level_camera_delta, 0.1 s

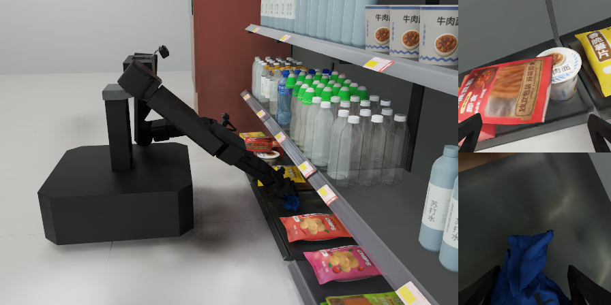R 283 817 1654, 67 70 24, 72 -54 -44, 61. L 28 640 2014, 91 38 13, 0 33 -94, 99. Camera 858, 0 34 94, 100 0 0

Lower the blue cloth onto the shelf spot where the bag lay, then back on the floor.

R496505502498499501497 L500500500500500500499
